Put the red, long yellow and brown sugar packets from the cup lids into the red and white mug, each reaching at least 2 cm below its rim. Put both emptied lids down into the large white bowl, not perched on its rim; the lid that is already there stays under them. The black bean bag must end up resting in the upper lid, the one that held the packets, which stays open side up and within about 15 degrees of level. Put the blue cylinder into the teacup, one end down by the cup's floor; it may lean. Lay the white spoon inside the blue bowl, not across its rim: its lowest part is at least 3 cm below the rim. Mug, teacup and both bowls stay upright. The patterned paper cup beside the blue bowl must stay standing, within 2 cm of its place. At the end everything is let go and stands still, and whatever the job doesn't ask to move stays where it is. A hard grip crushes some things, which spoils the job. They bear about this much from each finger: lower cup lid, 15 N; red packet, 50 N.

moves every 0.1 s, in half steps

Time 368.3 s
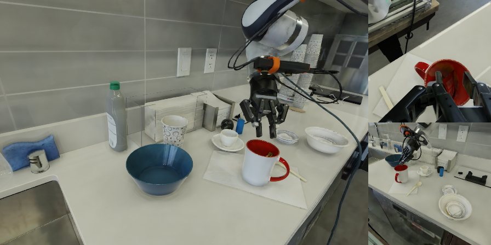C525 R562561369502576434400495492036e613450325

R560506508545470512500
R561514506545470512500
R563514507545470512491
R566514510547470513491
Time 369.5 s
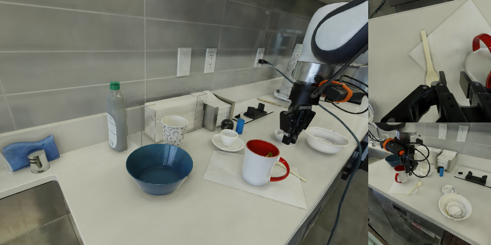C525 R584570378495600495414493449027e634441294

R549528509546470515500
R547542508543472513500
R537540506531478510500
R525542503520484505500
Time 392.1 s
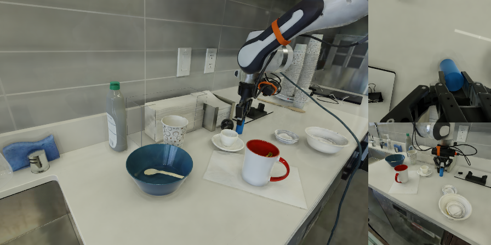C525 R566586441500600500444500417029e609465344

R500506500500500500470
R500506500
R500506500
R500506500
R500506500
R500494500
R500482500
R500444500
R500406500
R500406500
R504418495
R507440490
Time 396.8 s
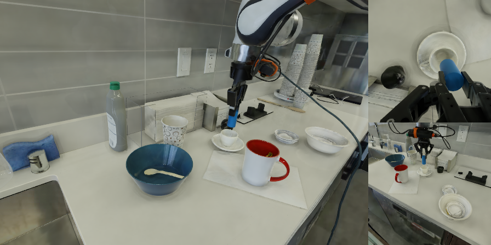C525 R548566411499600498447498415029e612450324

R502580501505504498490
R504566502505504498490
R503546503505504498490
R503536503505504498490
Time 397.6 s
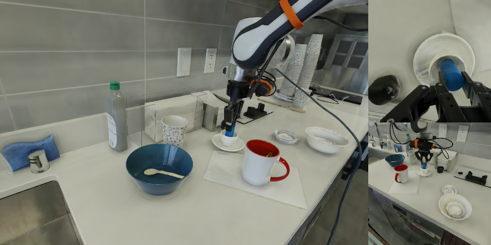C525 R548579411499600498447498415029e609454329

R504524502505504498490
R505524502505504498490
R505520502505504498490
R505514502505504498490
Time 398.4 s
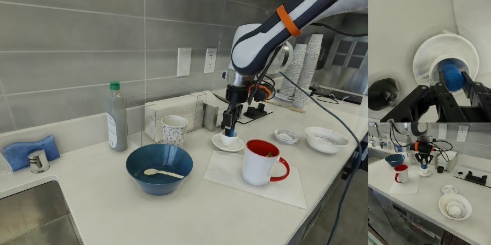C525 R548583411499600499446498416029e608455330

R504502500
R503500499
R503496499
R503494499
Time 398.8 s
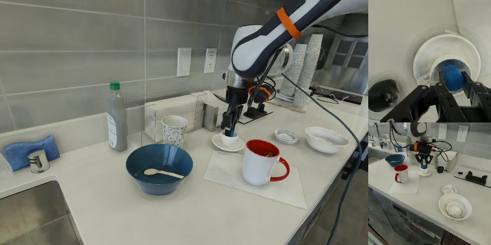C525 R548583411500600500445500416029e608455330

R503494499
R503494499
R503494499
R501496498
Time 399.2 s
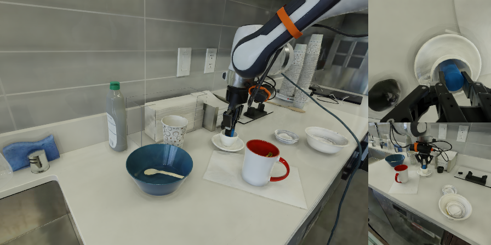C525 R548583412500600500445500416029e608455330

R502498496
hold
hold
hold
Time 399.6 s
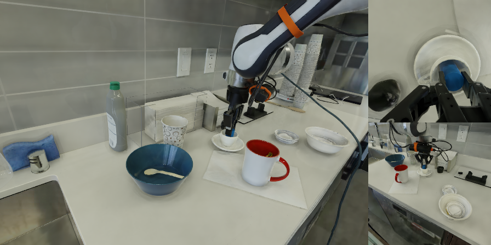C525 R548583411500600500445500416029e608454330

hold
hold
hold
R500500500500500500514
R500500500500500500511
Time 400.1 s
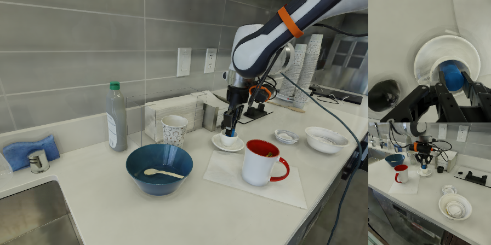C525 R548583411500600500445500416032e608454330

R500500500500500500511
hold
hold
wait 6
R504456502
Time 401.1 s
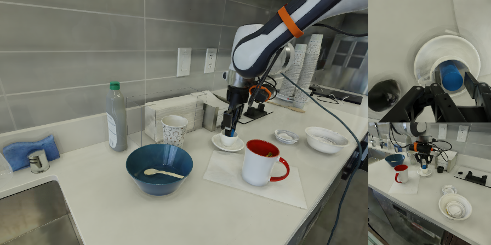C525 R548582411500600500445500416040e608454329

R505414502
R537414506504498495500
R566430510508498493500
R584460510509498491500
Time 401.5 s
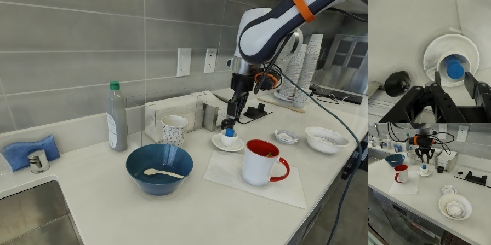C525 R552572414501600505446505416040e612451324

R598492507507500490486
R600510508509500491486
R598516512510498492489
R596518515512498492500
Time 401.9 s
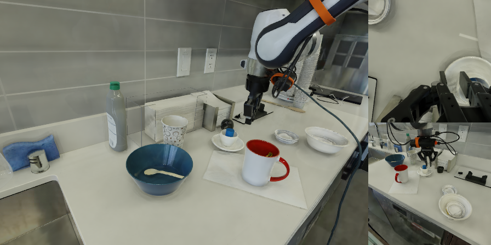C525 R565572415506599509446511417026e616448321

R596516515514498493500
R594514516514498493500
R594514516514500493500
R594514516514500493500
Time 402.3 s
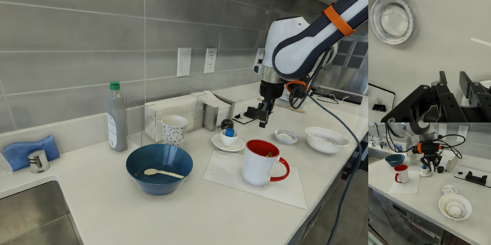C525 R582575418511598516448520417026e619447320

R591512517514500493500
R593514518516500494500
R589514517516500494500
R583512516513500495500
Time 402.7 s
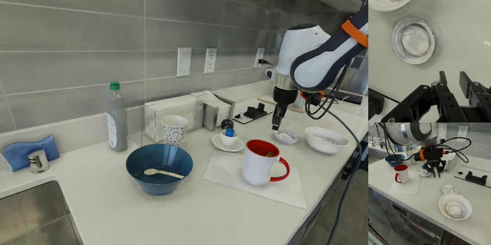C525 R595578421516596523450528418026e622446319

R564508514511502496500
R547514513510502498500
R534518511507502499500
R528524511
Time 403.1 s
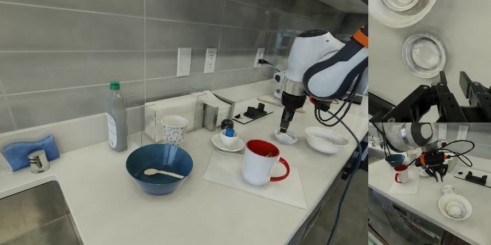C525 R603580421518595527450532419026e624446319

R525524512
R522524514504500500500
R520524518
R518526519
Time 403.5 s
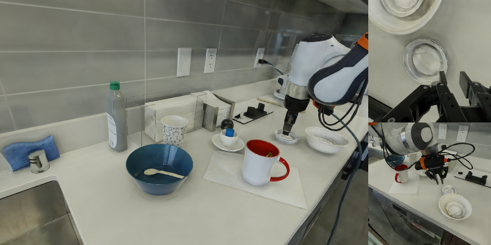C525 R605582421518594528451533420026e624446320

R518526519
R518526519
R513522519
R511516518
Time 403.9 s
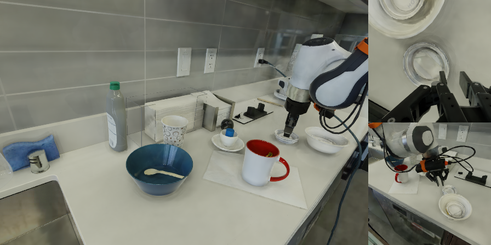C525 R607584421518594528451533420026e624447321

R508512517
R505510518
R505508518
R505508518
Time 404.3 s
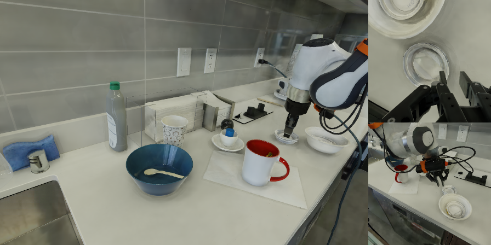C525 R607585421517594528450533420026e624447322

R506508516
R504506515
R500504513
R498502510
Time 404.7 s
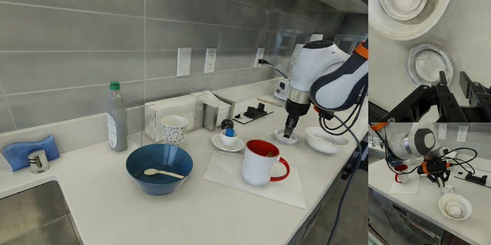C525 R608586423517594529450533420026e623448323

R498500505
hold
R497498497
R497498497
R497498497
R497498497
R500498496
R500498496
R502498496
R502498496
R503510499
R504522502
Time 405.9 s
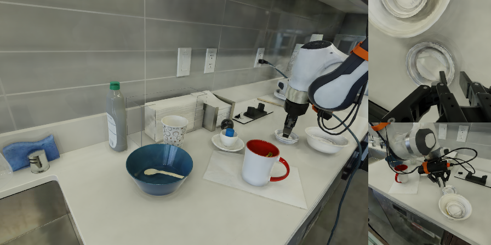C525 R608586424518594529450534420026e623448324

R505530504
R505532504
R505532509
R506528511
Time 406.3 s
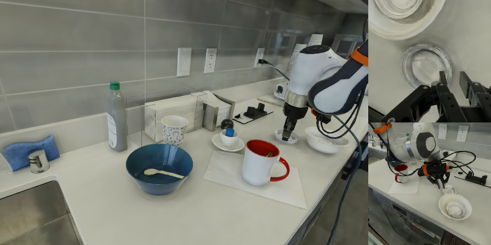C525 R608590423518594528450533420026e622449326

R507524514
R507522514
R509522515
R507518514
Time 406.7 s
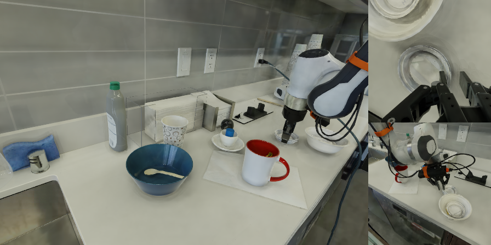C525 R608592423518594528450533420026e622450328

R507516514
R507512514
R505508513
R505506513
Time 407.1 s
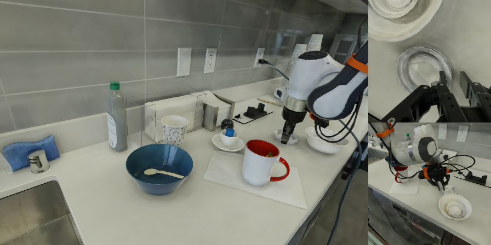C525 R608593424517594528450533420026e621451329

R506506511
R505506509
R504506506
R498504504
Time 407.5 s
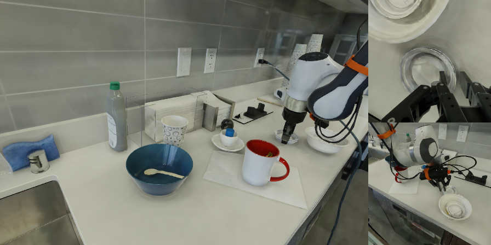C525 R609594425518594529450533420026e621451330

R497500501
hold
hold
hold
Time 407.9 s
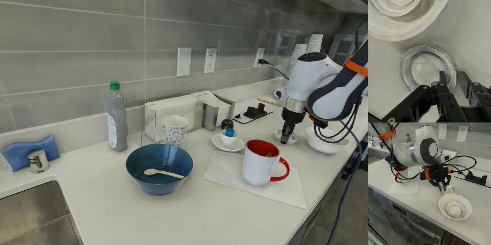C525 R609594425518594529450534420026e620452331

hold
hold
R501498498501502498484
R501498498501500498484
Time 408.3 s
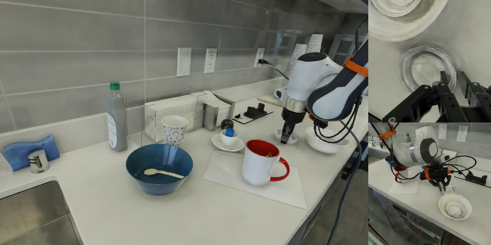C525 R609594425518594529450534420019e620452331

R501498498501500498487
hold
hold
hold
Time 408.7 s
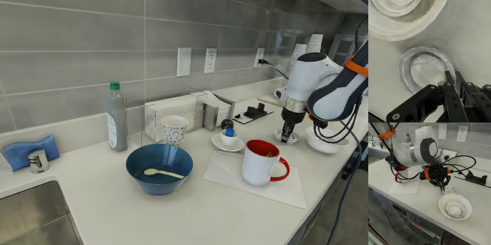C525 R609594425518594529450534420011e620452331

hold
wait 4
R501488498
R501476498
R501448498
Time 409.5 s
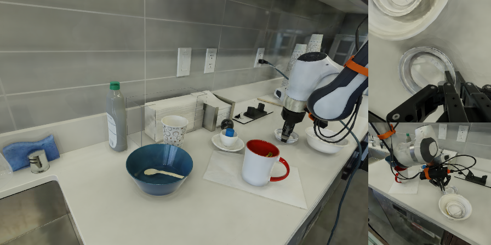C525 R609593426518594530450535421011e621451329

R502422496
R501402494
R496390489
R496418485
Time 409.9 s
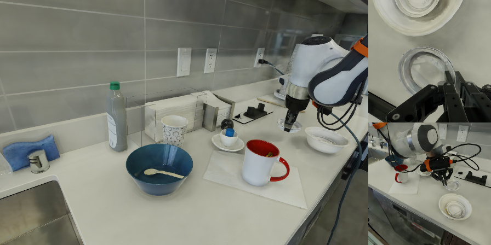C525 R609580427519593531450537422011e624447323

R495452482
R496482480495498502500
R497502479494498504500
R498506481492498503500
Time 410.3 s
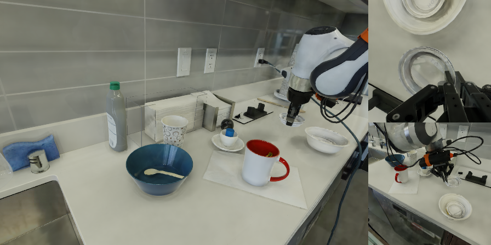C525 R609576427519593531449537422011e625446319

R497504483494498504500
R499500488
R501498494
R502496496
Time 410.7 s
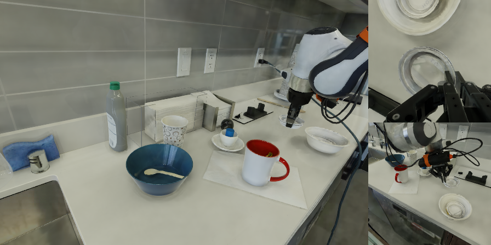C525 R609577425518594529450534421011e626446319

R503496499
hold
hold
hold
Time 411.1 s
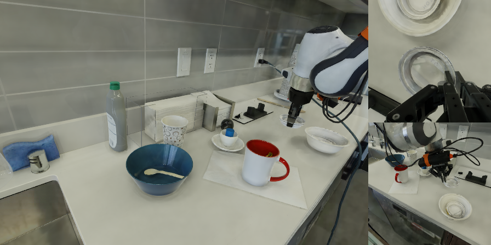C525 R609576425518594529450534421011e626445318

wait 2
R527494493498500499500
R555486486497500501500
R573482480497500503500
R588474476497500503500
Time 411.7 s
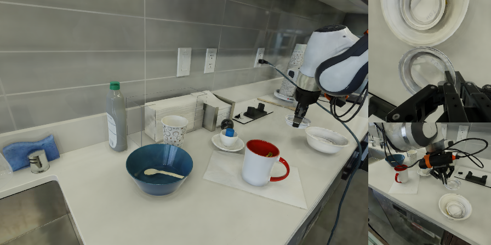C525 R616575424517595527449532420011e628445316

R591472474497500503500
R584472475497498503500
R583474472496498505500
R585474473496498505500
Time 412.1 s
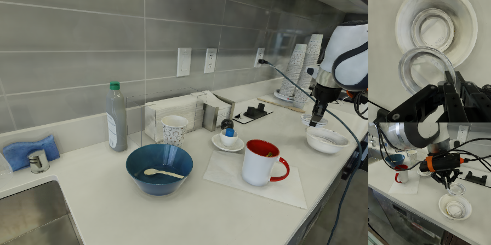C525 R627572421516595525449530419011e632443311

R582476474496500505500
R574500477496500505500
R559522481
R543534487
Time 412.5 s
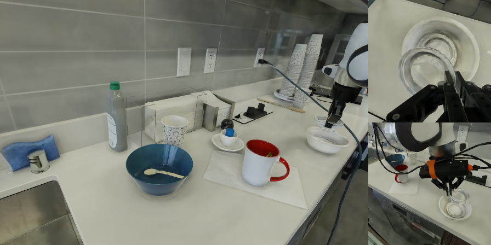C525 R639571417514596522448526418011e636442306

R525542498
R511542509
R506544516
R504542520
